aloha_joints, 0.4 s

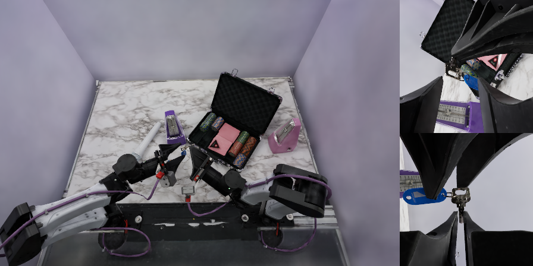R joints 66 83 12 83 11 -99, 206 -10 220, 57 79 20, -20 -11 97, 7. L joints -50 52 19 32 17 50, 202 31 214, 39 -92 -3, -61 -24 -76, 46. Camera -124 -47 905, 50 1 -86, -2 -100 -2
[-0.878, 0.900, 0.338, 0.553, 0.289, 0.865, 0.55, 1.146, 1.440, 0.212, 1.449, 0.197, -1.731, 0.08]

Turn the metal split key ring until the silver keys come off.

[-0.880, 0.902, 0.342, 0.563, 0.287, 0.862, 0.55, 1.151, 1.438, 0.212, 1.458, 0.205, -1.731, 0.00]
